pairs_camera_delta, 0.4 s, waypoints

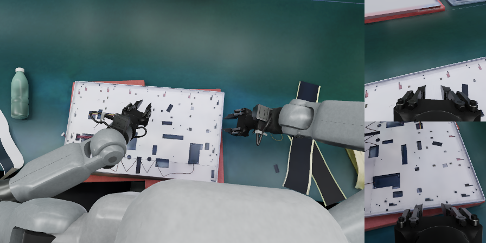R 153 10 980, -50 7 86, 19 -96 19, 40. L -130 -66 979, 24 -51 83, 94 34 -6, 32. Camera 1073, 0 -22 -97

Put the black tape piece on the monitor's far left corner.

R: position x=+142 y=+85 z=+22 rotation rx=-1.3 ry=-3.0 rz=-13.3 grip=+4 | L: position x=+39 y=+22 z=+6 rotation rx=-2.6 ry=-0.6 rz=+5.4 grip=-1
